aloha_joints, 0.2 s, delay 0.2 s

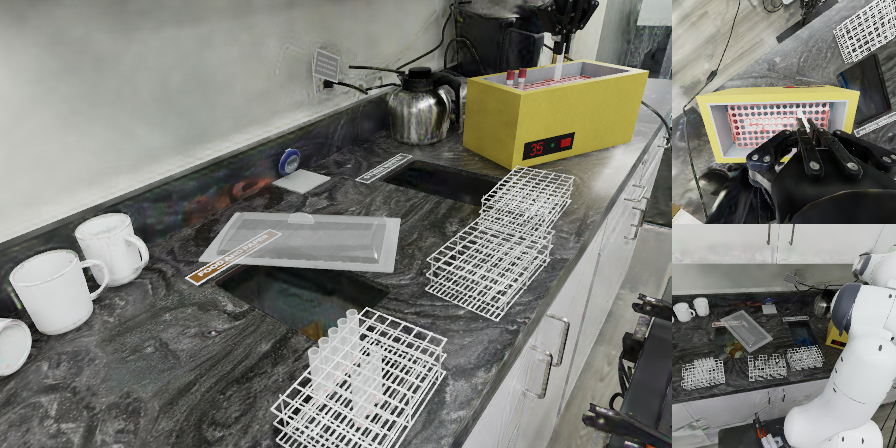R joints -13 14 -21 -99 6 112 -13, 530 -333 235, -2 0 -100, 40 92 -1, 12. Camera 105 671 414, 66 -57 -49, -68 -73 -7
[-0.231, 0.247, -0.368, -1.727, 0.100, 1.950, -0.232, 0.13]

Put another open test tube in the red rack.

[-0.244, 0.298, -0.360, -1.721, 0.134, 2.001, -0.276, 0.00]
